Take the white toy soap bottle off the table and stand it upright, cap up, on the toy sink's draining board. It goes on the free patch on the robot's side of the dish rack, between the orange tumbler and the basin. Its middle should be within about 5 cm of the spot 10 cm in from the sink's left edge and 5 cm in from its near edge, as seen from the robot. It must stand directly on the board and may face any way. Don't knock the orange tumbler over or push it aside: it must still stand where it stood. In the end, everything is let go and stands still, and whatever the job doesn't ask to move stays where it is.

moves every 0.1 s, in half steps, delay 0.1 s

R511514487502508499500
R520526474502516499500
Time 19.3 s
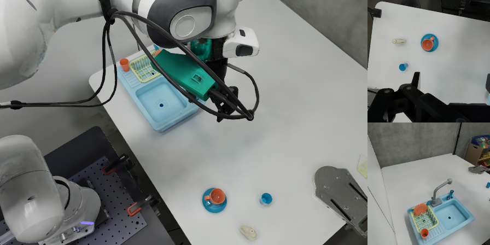C562 R511634327502597476429518568087e407562282

R535544456503526498500
R547558447506532494500
R544554453506530494500
R544556453506532494495
R544556453506534494495
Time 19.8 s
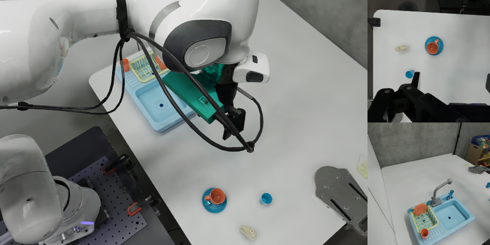C562 R517642318500597477439518577087e410562282

R544556453506534494500
R547560449508536493500
R550562447508538493500
R548560451508538493500
R549562450508538493500
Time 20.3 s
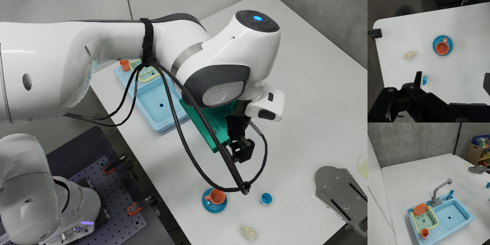C562 R524652308498598480457517589082e415562284

R549562450508538493500
R549560453509536495500
R549562450509538495493
R551562449508538493493
R552560451506538494500
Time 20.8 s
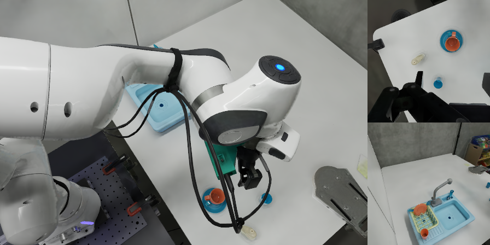C562 R532663298496599484478515596078e422563285

R552560451506538494500
R554560450506538494500
R557556450506538494500
R558560449506538494500
R561564450506540494500
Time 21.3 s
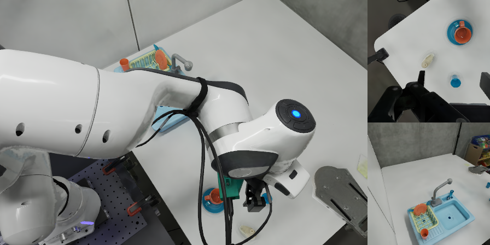C562 R539675288496599488500512599075e431565287

R558564452506538494500
R557568455506538494494
R557572455506538494494
R553570457504536495500
R552576458503538494500
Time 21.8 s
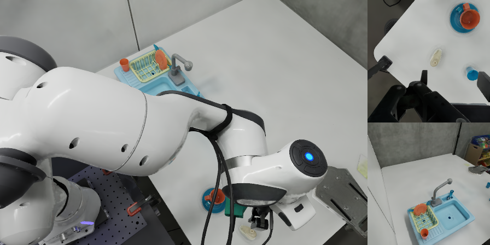C562 R546687279496600493522508597069e442569288

R551580461503538494500
R547578465503538494500
R543584467504538495500
R542586468506538494500
R539586472506538494500
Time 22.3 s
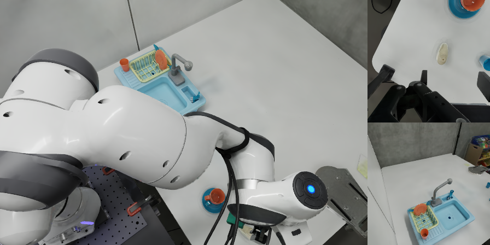C562 R551702272497600496543505590069e453575289

R535582477503536494500
R530574484503532494500
R527562491501528495500
R523544496502520496500
R521534497502516496500
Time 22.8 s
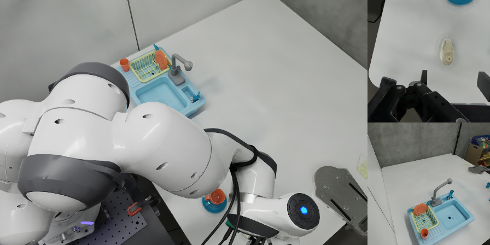C562 R554717269498600499559502581069e462581290

R521528499502512496500
R520526498502512496500
R518524499502510496500
R518522499502510496500
R516520500502508496500
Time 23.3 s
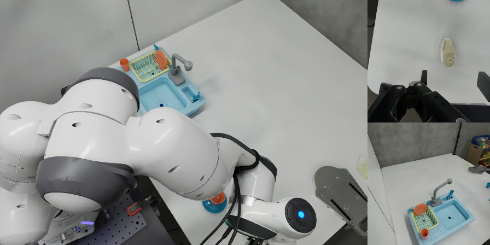C562 R555722268498600499564502577069e466584290

R516520500502506496500
R514518501500504496500
R514514501
R514508501
R513504499
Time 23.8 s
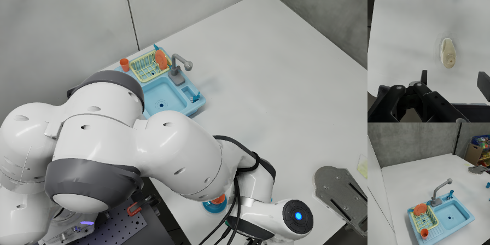C562 R555725268499600499565501576069e467586290

R513500499
R513500499
R512500500
R510500501
R507502500
R504502500
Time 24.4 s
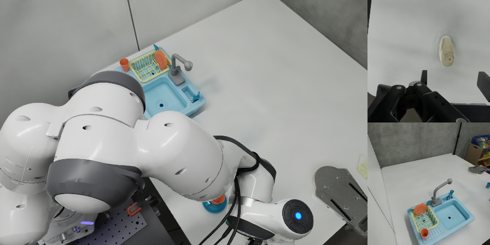C562 R556725268500600499565500576069e468586290

hold
hold
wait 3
R496518505
R493538509
R490566511501496502500
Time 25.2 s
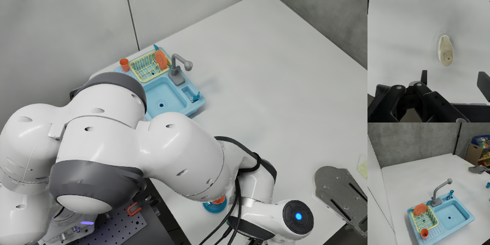C562 R557726269501600500566500575069e469587290

R489588509
R491578505
R496574500
R502564499500494500500
R505556497501494497500
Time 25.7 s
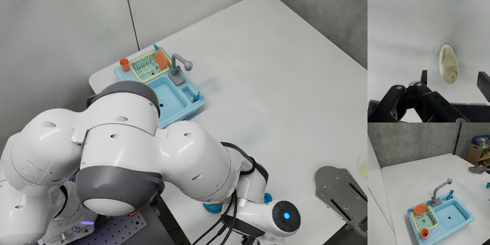C562 R554740271499600500566501575069e474594290

R505540497501494497500
R505536497502494499500
R505530497
R505526497
R503524498
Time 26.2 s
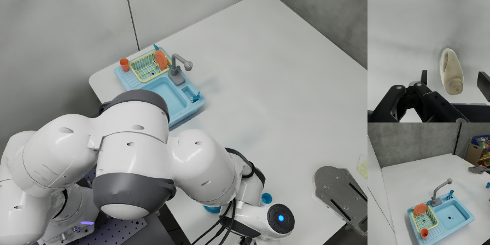C562 R555748270500600500566500575069e478599290

R503520498
R502518499
R503518498
R501520497
R501516497
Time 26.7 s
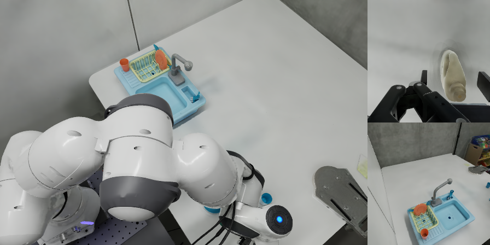C562 R555751270500600500566500575069e480601289

R501510497
R502504496
hold
hold
R500500500500496500460
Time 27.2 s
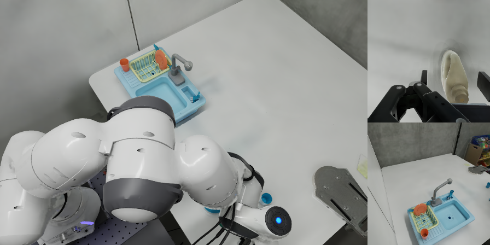C562 R555753270500600500565500576069e480603289

R498500501500498500460
R498500501500500500460
R498500501498500501460
R498500501498500501460
R498500501498500501465
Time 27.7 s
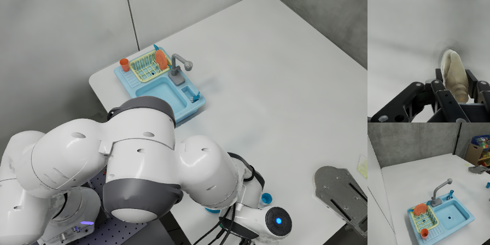C562 R555753270500600501564499577031e480603289

R498500501498500501473
R498500501498500501474
R498500501498500501474
R498500501498500501474
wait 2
R498500497
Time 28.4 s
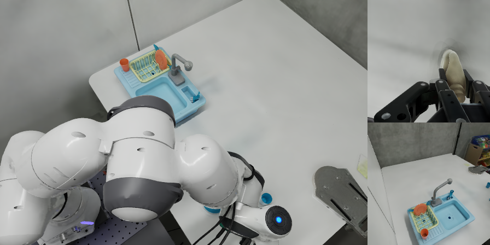C562 R555753271500600500564500577026e480603289

R497500495
R497500495
R498500497
hold
hold
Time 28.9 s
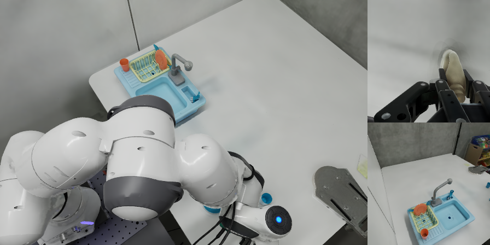C562 R555753270500600500564500577026e480603290

hold
R495478503
R492454507
R479420524500502500490
R465390544
R441370570503504501490
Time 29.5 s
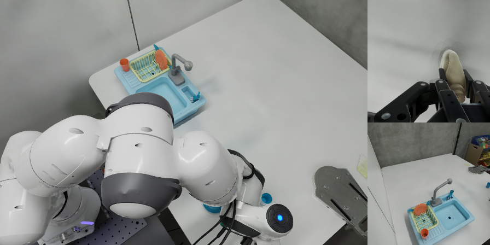C562 R556750271501600499565501576026e478600291

R424360587504506502490
R430392569504504502490
R417402577504504502490
R411410581504504502490
R407422583503506501490
